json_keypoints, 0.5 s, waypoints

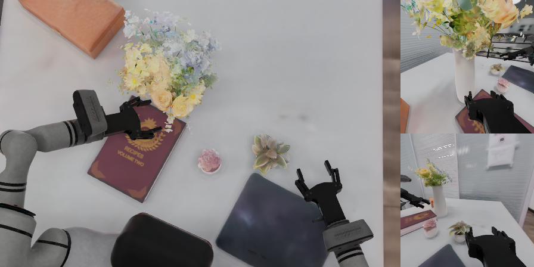R 361 -246 104, 73 60 -31, 64 -77 0, 64. L 328 160 115, 58 -60 -55, -72 -70 0, 64. Camera 133 -51 1344, 16 7 -98, 39 -92 0
{"right": {"points": [273.4, -318.3, 140.9, 334.7, -213.3, 103.4, 388.3, -278.3, 103.7]}, "left": {"points": [258.1, 232.3, 180.7, 297.6, 130.8, 115.1, 358.0, 189.4, 114.8]}}

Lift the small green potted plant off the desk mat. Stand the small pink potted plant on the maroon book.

{"right": {"points": [263.8, -288.4, 74.4, 294.1, -171.8, 33.6, 363.0, -220.2, 33.4]}, "left": {"points": [224.5, 138.0, 114.7, 229.8, 26.9, 53.0, 306.1, 62.7, 52.7]}}
